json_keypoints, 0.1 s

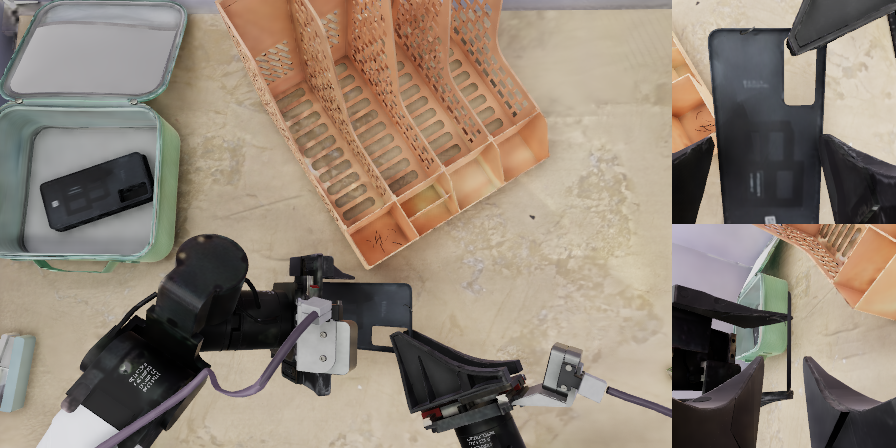R 241 -69 207, 92 33 -20, -1 -49 -87, 29. L 262 0 175, -2 -90 -44, -100 2 1, 76. Camera 299 1 713, 13 2 -99, -1 -100 -2
{"right": {"points": [130.3, -108.9, 230.4, 241.1, -56.9, 227.9, 240.6, -80.6, 185.4]}, "left": {"points": [264.9, 108.1, 227.5, 214.5, 1.0, 175.6, 310.4, -0.8, 174.9]}}

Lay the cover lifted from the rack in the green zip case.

{"right": {"points": [122.2, -134.9, 232.6, 231.8, -81.0, 239.9, 234.9, -102.7, 197.5]}, "left": {"points": [264.9, 108.0, 228.3, 222.4, 0.8, 176.3, 302.6, -0.8, 175.7]}}
